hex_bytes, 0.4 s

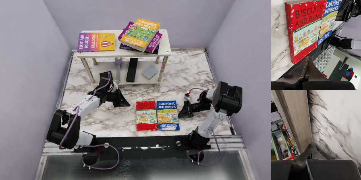R 291 934 327, -86 51 0, 51 86 -1, 0. L -40 835 369, 79 58 17, 57 -81 12, 0. Camera 945, 0 87 49, 100 0 0

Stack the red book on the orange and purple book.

7FC8088067FC7F4810FFF7345F29127C36DD883FFF
